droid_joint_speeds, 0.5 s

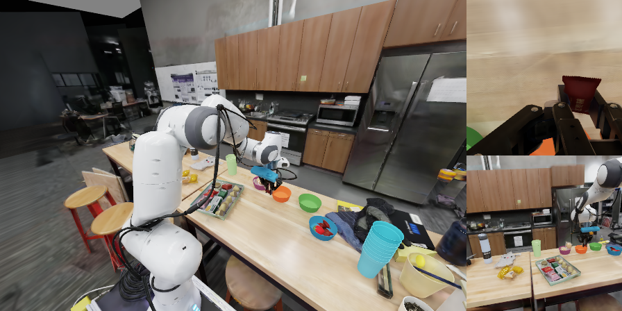R joints 2 14 -13 -118 4 132 -2, 569 -107 116, -3 0 -100, 21 98 -1, 24. Camera -127 -335 701, 75 49 -44, 52 -85 -5

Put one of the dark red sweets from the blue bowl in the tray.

[0.14, 0.01, 0.11, 0.02, -0.04, -0.01, 0.14, 1.00]
